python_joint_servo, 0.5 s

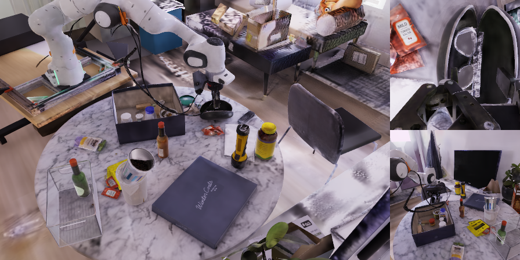R joints 24 62 3 -63 0 130 -20, 693 351 66, 2 6 -100, -70 71 3, 54. Camera 1427 -648 972, -50 57 -65, 75 66 0
arm.servo_j([0.423, 1.090, 0.052, -1.105, 0.005, 2.267, -0.351])
arm.gripper.move(0.054)

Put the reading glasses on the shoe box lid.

arm.servo_j([0.440, 1.135, 0.034, -1.030, -0.022, 2.240, -0.353])
arm.gripper.move(0.070)
